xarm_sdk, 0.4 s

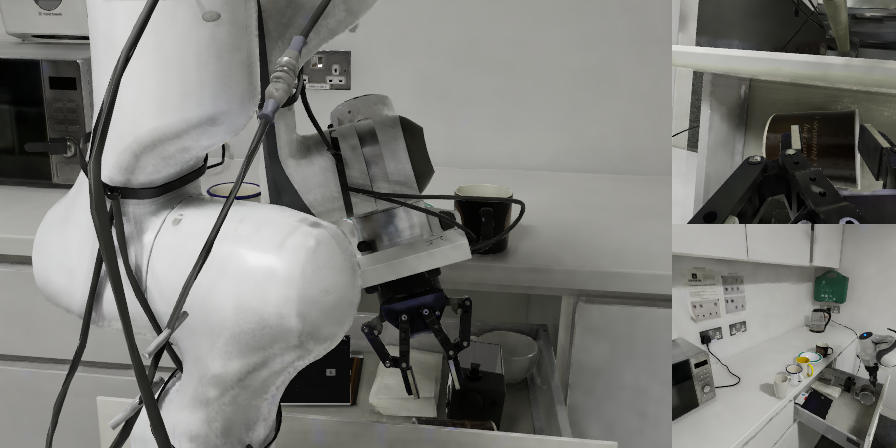R 327 -177 -42, -24 -30 -92, -13 95 -28, 44. Camera -537 -186 435, 94 14 -31, 15 -99 0
arm.set_servo_cartesian([326.7, -177.1, -42.2, -163.2, -15.4, -176.7])
arm.set_gripper_position(430)

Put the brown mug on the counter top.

arm.set_servo_cartesian([359.9, -141.6, -69.5, -159.6, -34.1, -136.0])
arm.set_gripper_position(366)
